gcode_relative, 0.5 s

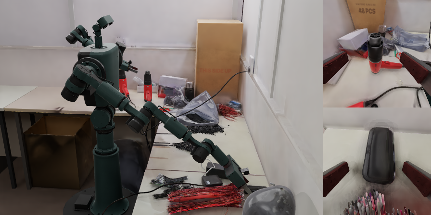R 773 -438 17, 67 3 -74, 6 -100 2, 86. L 64 719 255, 90 15 -41, 17 -99 0, 85. Camera 519 -1713 847, -10 93 -34, 99 10 0

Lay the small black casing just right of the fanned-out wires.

T1 G91 G1 X-0.7 Y3.6 Z-1.7 A0.2 B0.1 C0.0 S45.9
T2 G91 G1 X-0.8 Y1.3 Z2.6 A0.1 B-0.1 C0.3 S85.8
